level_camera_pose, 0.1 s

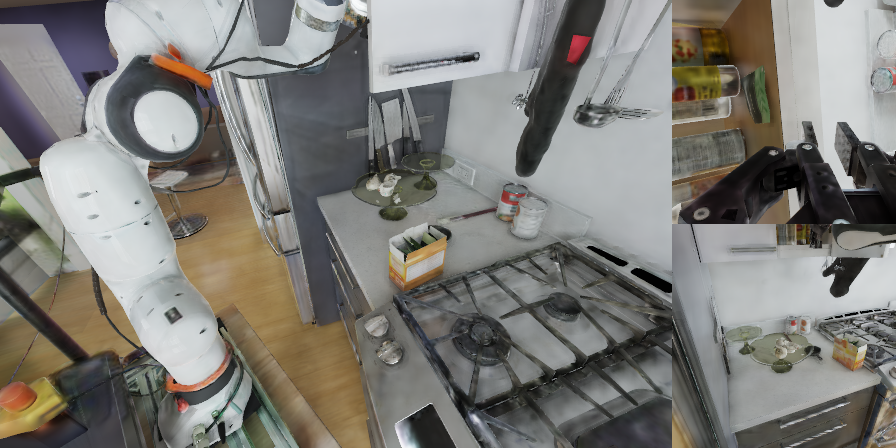R 230 31 765, 89 45 1, -45 89 -3, 19. Camera 589, -6 56 83, 99 10 0
R558508441589545501455589497019

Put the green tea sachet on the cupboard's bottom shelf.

R541527438584554493445583492019
